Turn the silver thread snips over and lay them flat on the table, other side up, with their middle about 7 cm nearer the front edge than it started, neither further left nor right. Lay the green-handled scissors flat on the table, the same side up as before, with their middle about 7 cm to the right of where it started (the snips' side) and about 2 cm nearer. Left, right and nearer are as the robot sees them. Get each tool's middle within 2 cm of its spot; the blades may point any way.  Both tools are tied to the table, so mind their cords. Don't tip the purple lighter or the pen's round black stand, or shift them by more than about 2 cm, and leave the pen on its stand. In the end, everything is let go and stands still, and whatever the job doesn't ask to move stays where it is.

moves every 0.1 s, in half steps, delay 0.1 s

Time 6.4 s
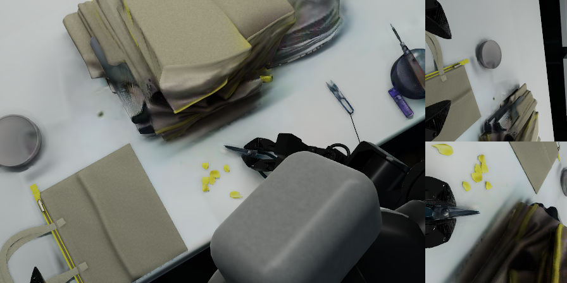C580 R519771291431569521529500596018e624697224 L401724229492558581599497512093e484704150

R565492518
R563508518
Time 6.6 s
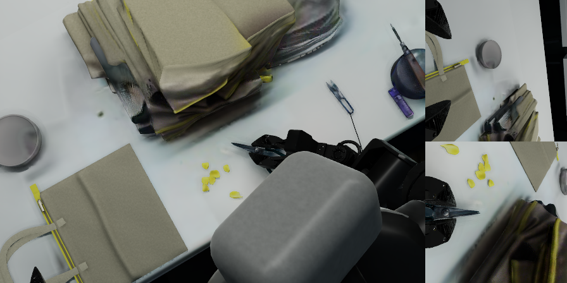C580 R525769293430569521529500596018e627694224 L401724229492558581599497512093e484704150

R551518514
R528520507
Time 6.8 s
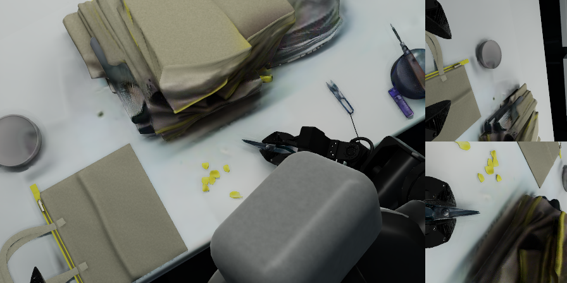C580 R530771294431569521529500596018e629692223 L401724229492558581599497512093e484704150

R513518504
R504510502
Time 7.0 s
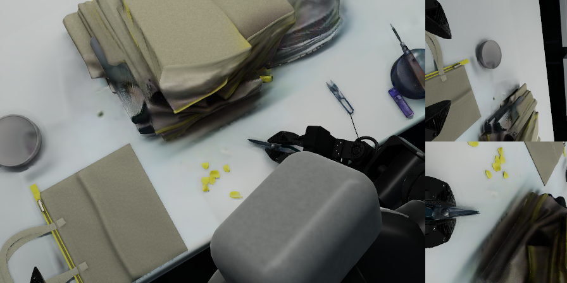C580 R532774294431569521529500596018e630691223 L401724229492558581599497512093e484704150

R498504504
R498500504
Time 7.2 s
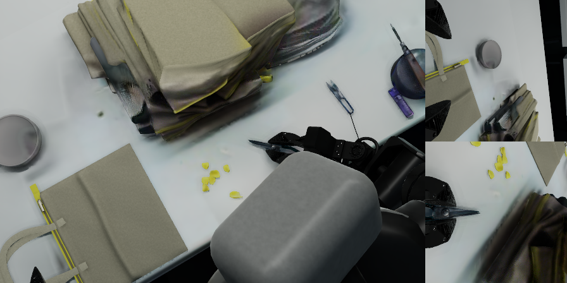C580 R532774294431569521529500596018e630692223 L401724229492558581599497512093e484704150

hold
hold
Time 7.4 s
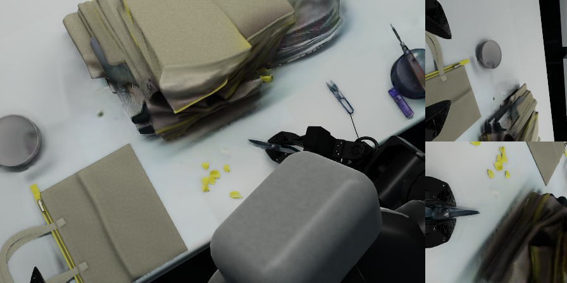C580 R532774294431569521529500596018e630692223 L401724229492558581599497512093e484704150

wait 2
R499500502500500500522
R499500502500500500522
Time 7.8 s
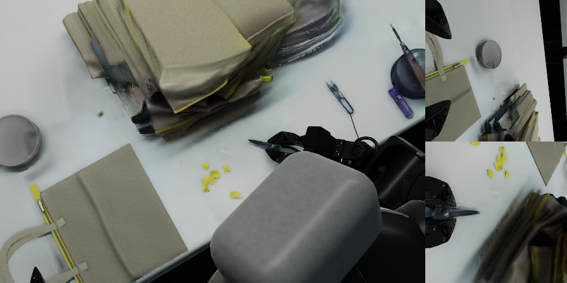C580 R532774295431569521529500596019e630692224 L401724229492558581599497512093e484704150

R499500502500500500518
R500500500500500500507
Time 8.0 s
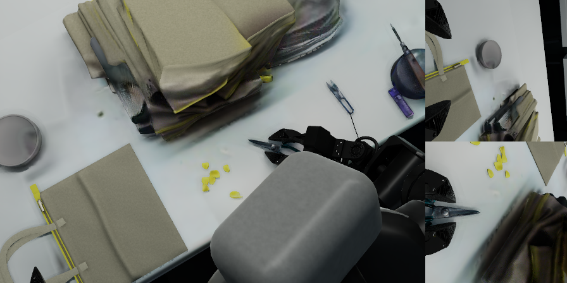C580 R532774295431569521529500596036e630692224 L401724229492558581599497512093e484704150

hold
hold
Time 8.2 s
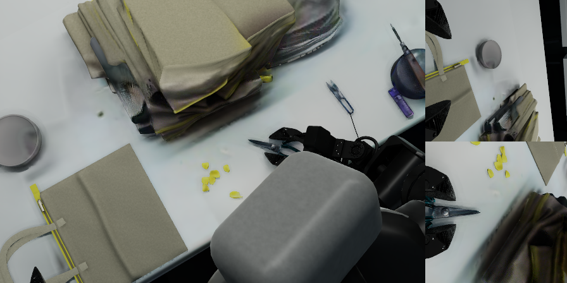C580 R532774295431569521529500596037e630692224 L401724229492558581599497512093e484704150

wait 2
R500494500
R500488500
R507470504502502501500
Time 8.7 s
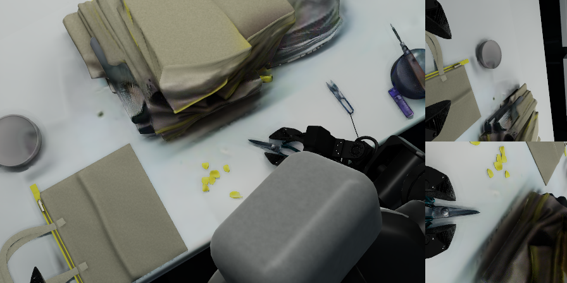C580 R532773295431569521529500596037e630691223 L401724229492558581599497512093e484704150

R516458508501506503500
R550464525504520511500
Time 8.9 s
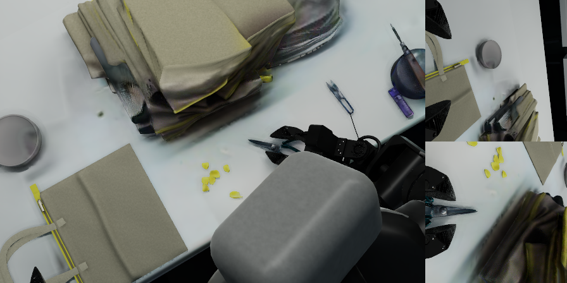C580 R533769296431568523531500595037e631689221 L401724229492558581599497512093e484704150

R582474542507532517500
R621498553507542517500
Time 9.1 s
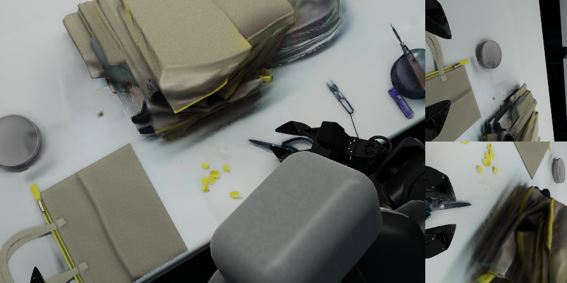C580 R539765300428562532541500591037e630686216 L401724229492558581599497512093e484704150

R635504560511546519500
R639512562512548517500e492482471
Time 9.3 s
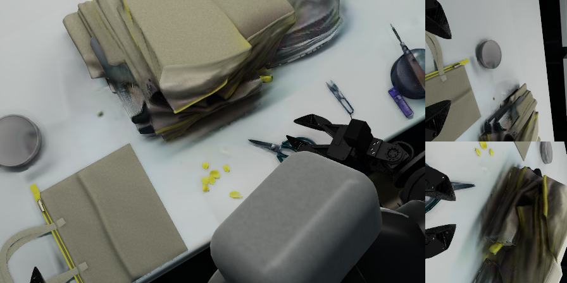C580 R555764309431552550559500581037e628683210 L401724229492558581599497512093e484704150

R634512559514548516500e494496490
R616518550513540513500
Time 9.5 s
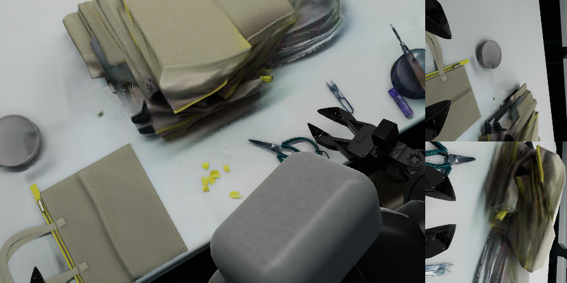C580 R565764314435546561569500573037e627683208 L401724229492558581599497512093e484704150

R603526544512536512500
R569518536509526509500
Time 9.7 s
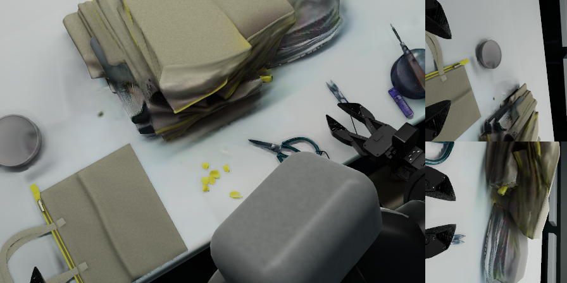C580 R576766318442540571578500563037e625685208 L401724229492558581599497512093e484704150

R543514521506518505500e514508522
R519504512505508503500e524496523
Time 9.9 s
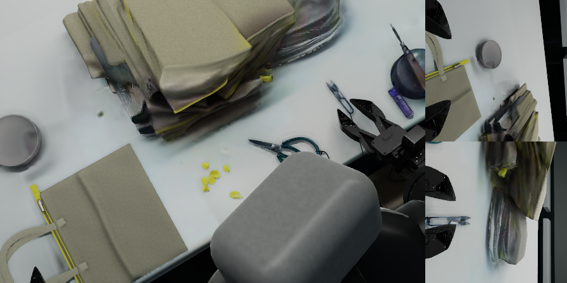C580 R581767321447537577582500557037e624686209 L401724229492558581599497512093e484704150

R502508496
R497502496
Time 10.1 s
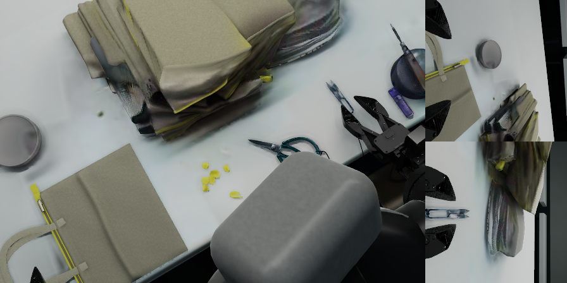C580 R581768321447537576582500557037e626686211 L401724229492558581599497512093e484704150

hold
hold
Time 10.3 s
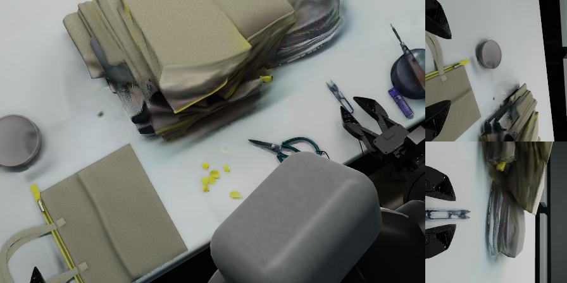C580 R581768321447537576582500557037e626686211 L401724229492558581599497512093e484704150

R502508501500500500495
R504518500500500500495
R503528504e515508528
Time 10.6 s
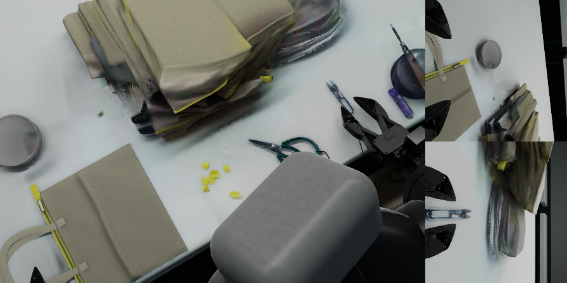C580 R582770321447537576582500557035e626687212 L401724229492558581599497512093e484704150

R498532508e516512535
R496524504
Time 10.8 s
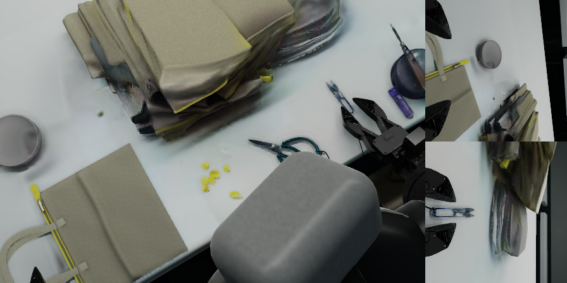C580 R582773322447537576582500557033e627688215 L401724229492558581599497512093e484704150

R495512502
R498504504
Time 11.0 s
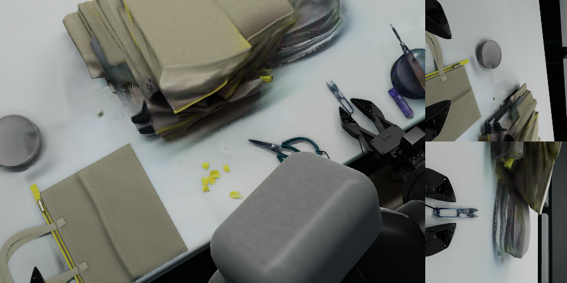C580 R581774322447537576582500557033e628689216 L401724229492558581599497512093e484704150

Re509496509
Re510494507
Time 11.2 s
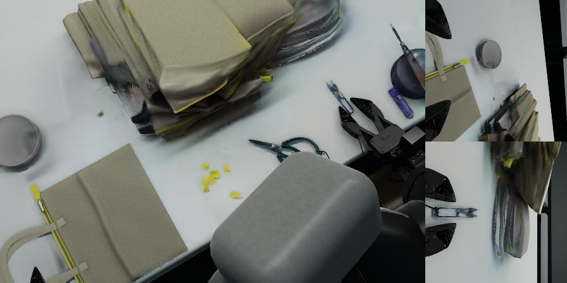C580 R581774323447536577582500557033e628689217 L401724229492558581599497512093e484704150

R499502497
R500502496
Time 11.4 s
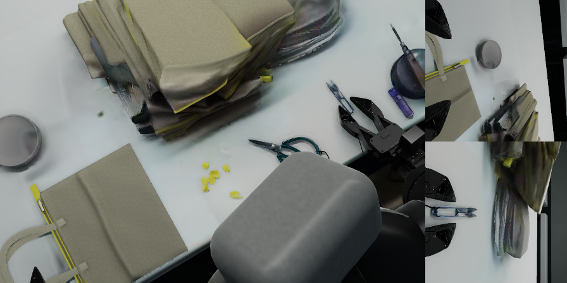C580 R581774323447536576582500557033e629689218 L401724229492558581599497512093e484704150

R502502496
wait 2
R501502498498502499495
R500500500498502499495
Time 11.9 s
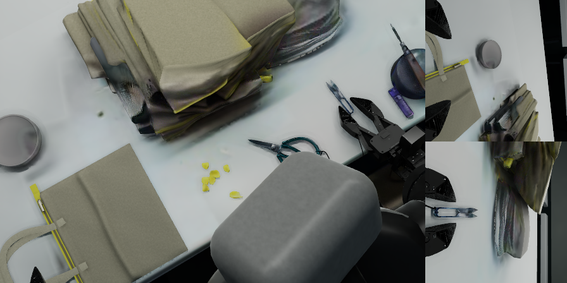C580 R581774322447537577582500557032e629689217 L401724229492558581599497512093e484704150

R498500499500500500492
R500500500500500500492e508496506
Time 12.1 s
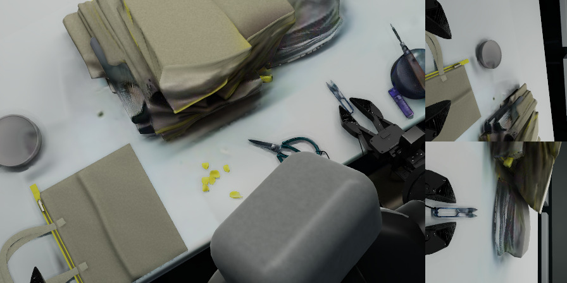C580 R581774322447537577582500557029e629689217 L401724229492558581599497512093e484704150

R500500500500500500492e508496506
R498500499500500500492
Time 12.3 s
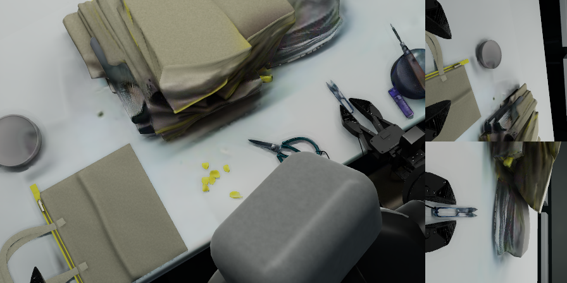C580 R581774322447537577582500557023e629688218 L401724229492558581599497512093e484704150

R498500499500500500492
R500500500500500500492
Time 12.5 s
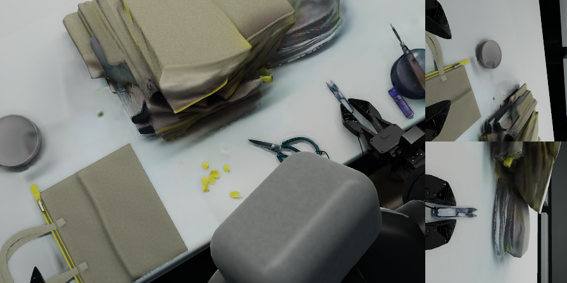C580 R581774322447537577583500556018e629688218 L401724229492558581599497512093e484704150

R500500500500500500492
R500500500500500500493
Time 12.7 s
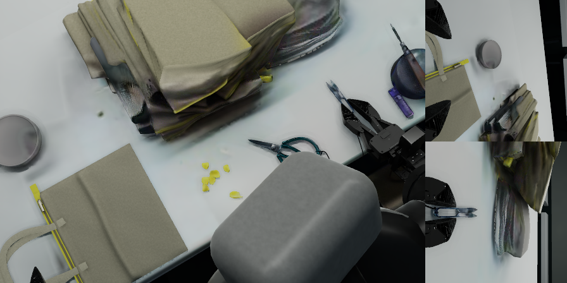C580 R581774322447537577583500557016e629688218 L401724229492558581599497512093e484704150

R500500500500500500495
R501490498495502497495
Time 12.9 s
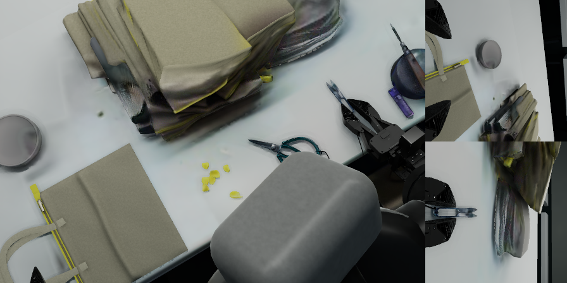C580 R581774322447537577583500557016e630688218 L401724229492558581599497512093e484704150

R502478496492504494506
R502456492486506488500
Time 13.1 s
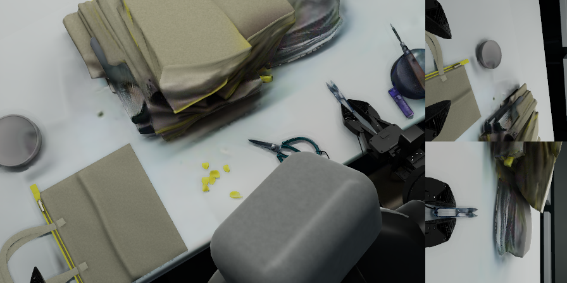C580 R582773321450541576583500555016e632684217 L401724229492558581599497512093e484704150

R504438491478510485500
R502432487467514481500
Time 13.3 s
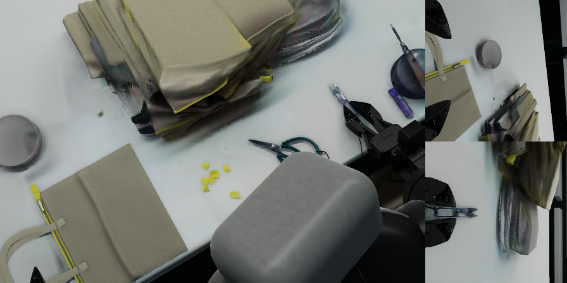C580 R583768319459556572587501549016e637674215 L401724229492558581599497512093e484704150

R500440482458518477500
R496442485453518477500
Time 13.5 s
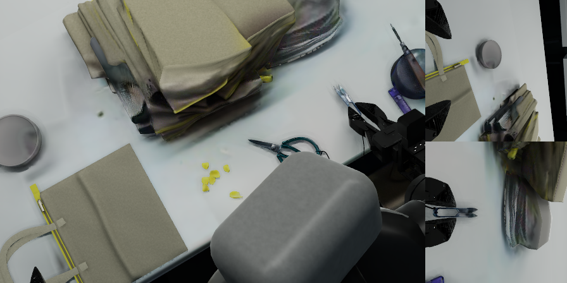C580 R584766317467568566590501544016e641669216 L401724229492558581599497512093e484704150

R491454496475508488500
R493454501474510485500
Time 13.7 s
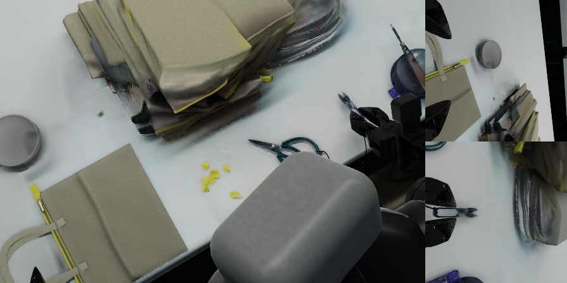C580 R583761316473577558591501540016e643667218 L401724229492558581599497512093e484704150

R507468481450520480500
R494442499449520482500
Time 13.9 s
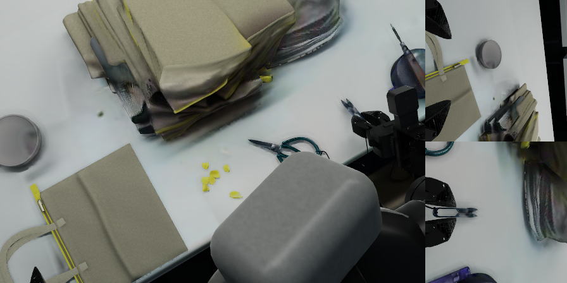C580 R585761310483588544595501533016e644671224 L401724229492558581599497512093e484704150

R496454500446520482500e521554671
R499464497453514486500e522522651
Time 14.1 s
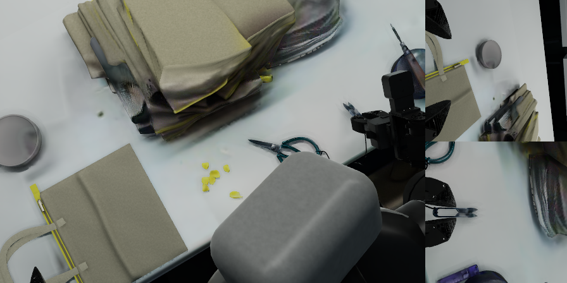C580 R585758309491595530597502525016e646676237 L401724229492558581599497512093e484704150

R506470492444516483500e527480681
R508480484432522484500e524440697
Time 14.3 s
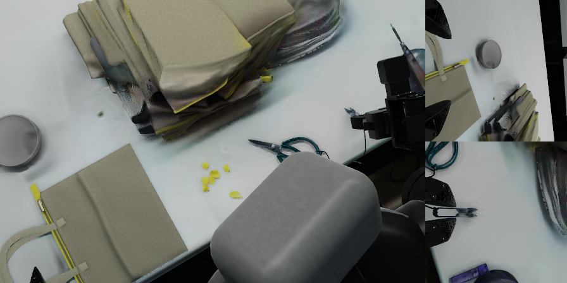C580 R584756307494598517598502521016e648674249 L401724229492558581599497512093e484704150

R513492478425526485500e509414699
R518500478427526486500e487404681
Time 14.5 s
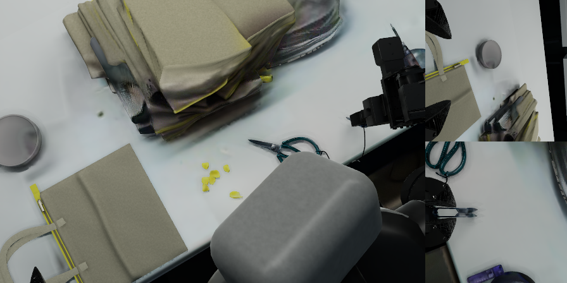C580 R584755304498599488599504511016e649667267 L401724229492558581599497512093e484704150

R520502483434524490500
R512508488446520496500
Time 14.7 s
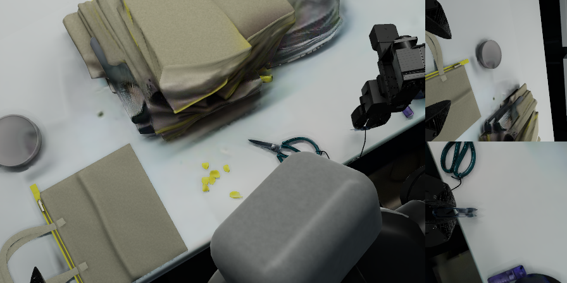C580 R585755300498593464600503501016e645656286 L401724229492558581599497512093e484704150

R515514496457514497500
R522516509475504492500
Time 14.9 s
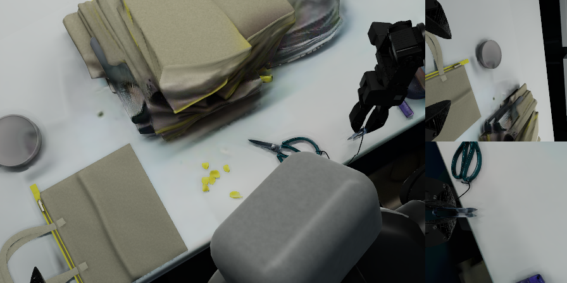C580 R584756300493586450600505494016e635644302 L401724229492558581599497512093e484704150

R523526511487498491500
R507522517499500497500
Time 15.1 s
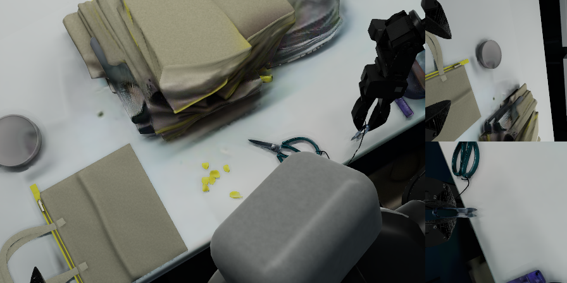C580 R587758301496583444600501495016e627638311 L401724229492558581599497512093e484704150

R502516532510502498500
R503518535516502499500
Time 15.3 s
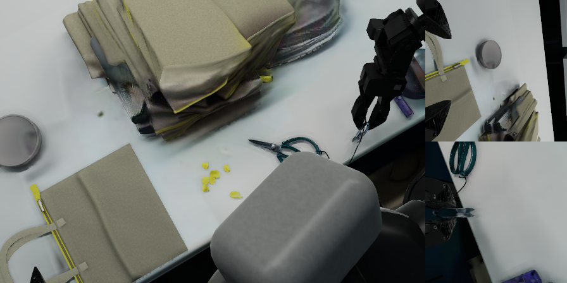C580 R587759304497585447600500495017e625639312 L401724229492558581599497512093e484704150

R499518538521500499500
R497522538525500499500
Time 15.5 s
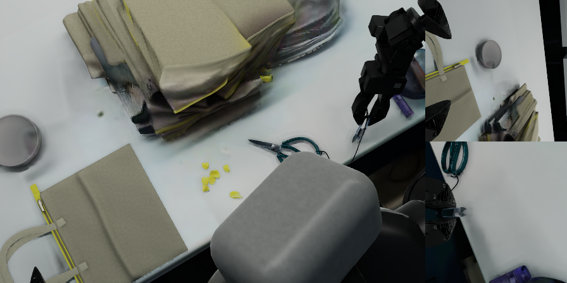C580 R588762307497588453600500495017e627639310 L401724229492558581599497512093e484704150

R497522534527500500500
R497524530527502500500
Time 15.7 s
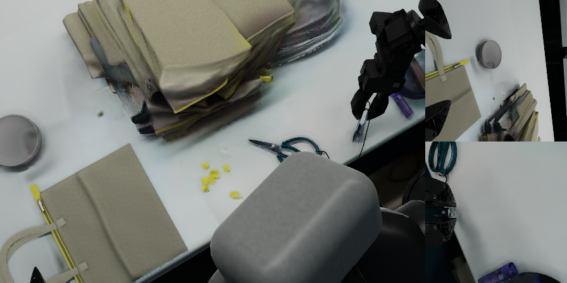C580 R589764311499592461600500495017e631640307 L401724229492558581599497512093e484704150

R493526528526502502500
R491530522524500501500
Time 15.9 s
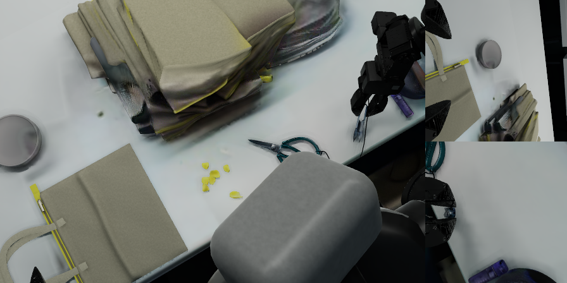C580 R589769314499596473600500495016e635643303 L401724229492558581599497512093e484704150

R492530521522500500500
R494526513517500502500
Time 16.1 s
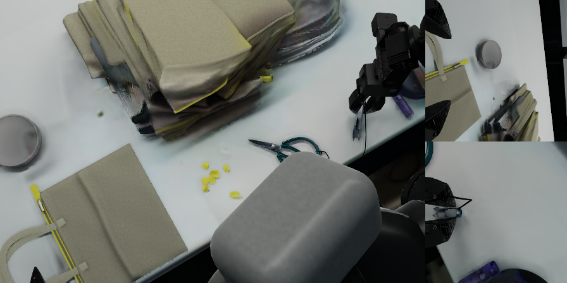C580 R589771316499598479600499495016e636644302 L401724229492558581599497512093e484704150

R495522506513500502500
R494514504511500501500
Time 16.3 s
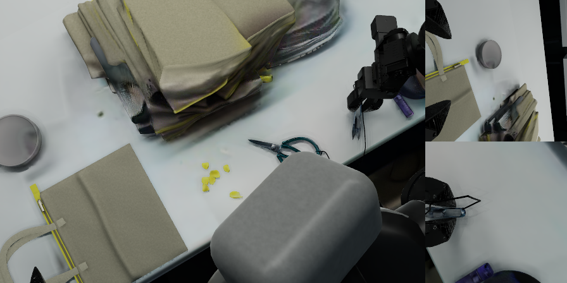C580 R589773317499599483600500495016e637645300 L401724229492558581599497512093e484704150

R495508502506500501500e507510490
R496502500
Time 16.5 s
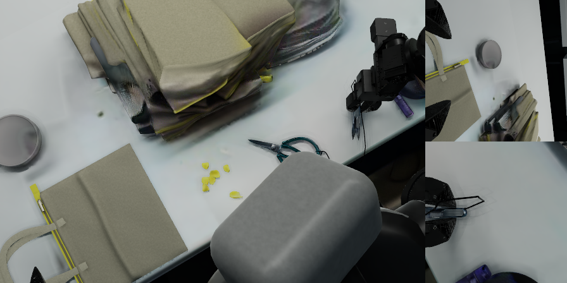C580 R588775316499599485600500495016e638646300 L401724229492558581599497512093e484704150

R495500506
R497500505
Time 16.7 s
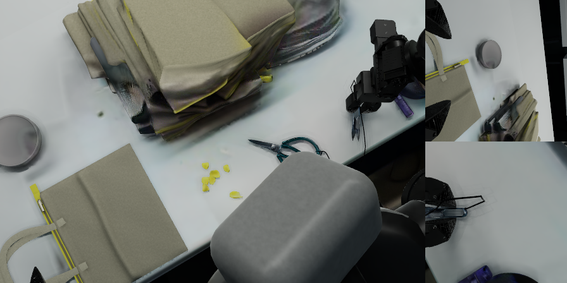C580 R588775316499599485600500495016e638646299 L401724229492558581599497512093e484704150

R497500505
R497498505
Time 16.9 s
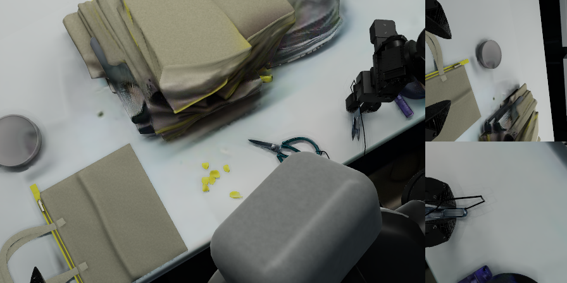C580 R588775316499599485600500495016e638646299 L401724229492558581599497512093e484704150

R497498505
R496500504
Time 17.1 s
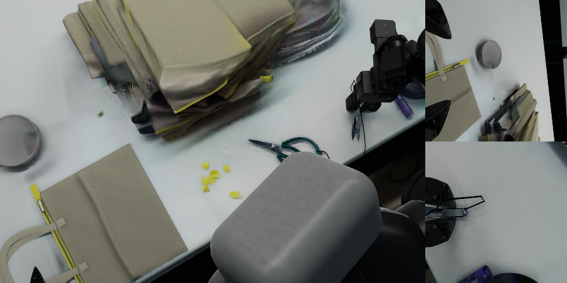C580 R588775316499599485600500495016e638646299 L401724229492558581599497512093e484704150

R496500504
R497500505
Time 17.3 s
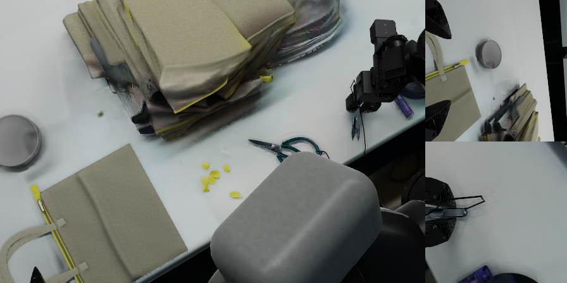C580 R588775316499599485600500495016e638646299 L401724229492558581599497512093e484704150

R498500504
R498500504
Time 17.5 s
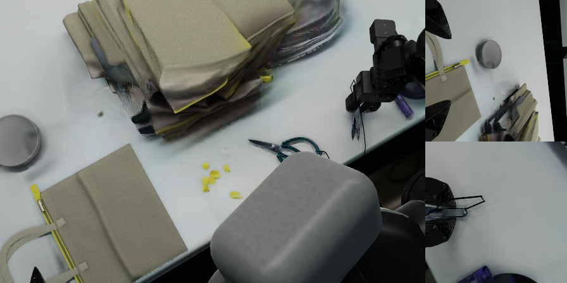C580 R588775316499599485600500495016e638646300 L401724229492558581599497512093e484704150

R498498504502502501527
R498498504502502501527
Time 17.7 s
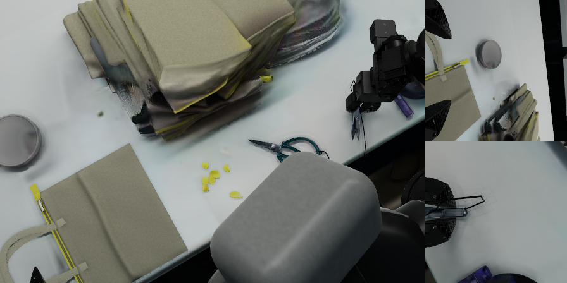C580 R588775316499599486600500494028e639646299 L401724229492558581599497512093e484704150

R498500504502500501521
R496498503500500500508
